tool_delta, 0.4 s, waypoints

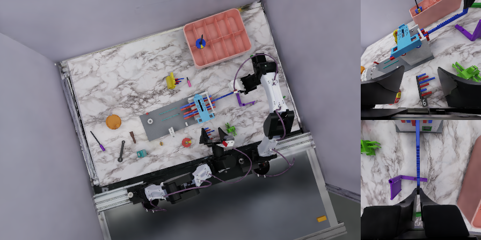R 305 1365 230, -50 83 -24, -40 2 91, 7. L 158 1386 22, -13 10 99, 93 36 8, 89. Camera 1462, 0 100 5, 100 0 0

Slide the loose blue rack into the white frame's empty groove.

R502500495497497502493 L500500500500500500500
